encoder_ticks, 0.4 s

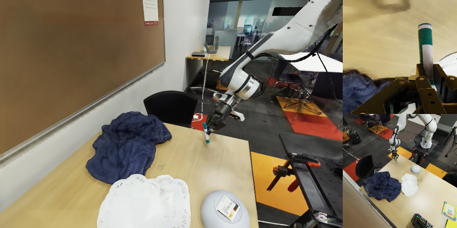R joints -66 53 28 -111 41 145 -118, 517 -244 111, 41 56 -71, -60 76 25, 16. Camera 513 365 604, 27 -79 -55, -95 -32 -1
1300,2656,2363,785,2511,3697,711,16

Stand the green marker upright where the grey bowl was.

1210,2730,2397,825,2455,3622,435,0
